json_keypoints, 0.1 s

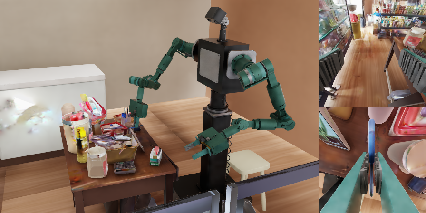R 459 -187 134, 18 6 -98, 31 -95 0, 9. L 362 466 248, 94 -1 -35, -1 -100 2, 80. Camera 937 1617 948, -32 -88 -34, -94 34 0
{"right": {"points": [437.4, -193.6, 251.4, 454.7, -173.2, 133.6, 463.5, -200.5, 133.6]}, "left": {"points": [249.6, 467.6, 290.4, 361.6, 415.9, 249.4, 362.2, 515.9, 247.2]}}

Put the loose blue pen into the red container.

{"right": {"points": [459.5, -195.6, 291.0, 480.3, -178.3, 173.5, 485.5, -202.0, 173.4]}, "left": {"points": [249.6, 467.6, 290.4, 361.6, 416.0, 249.3, 362.3, 516.0, 247.3]}}
